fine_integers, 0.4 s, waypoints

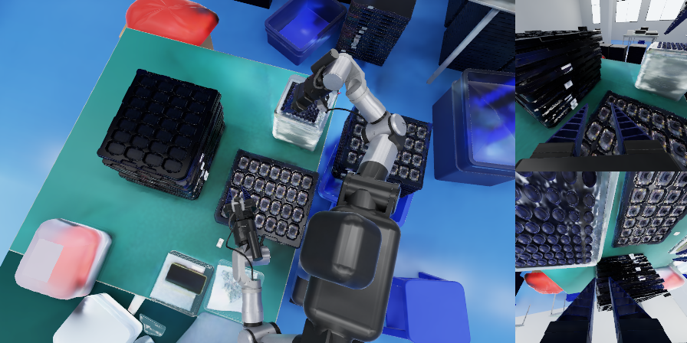R 309 -529 284, 44 17 -88, -7 99 16, 26. L 406 -179 194, 49 -83 -26, -86 -50 -1, 46. Camera 228 58 1381, 10 -27 -96, -95 -30 -1
30917,-52869,28426,-406,26665,2346,2581,40589,-17905,19369,18200,-10587,14084,4571

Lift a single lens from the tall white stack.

16403,-59822,28426,886,25583,-21,2585,40576,-17905,19358,18202,-10591,14083,4584
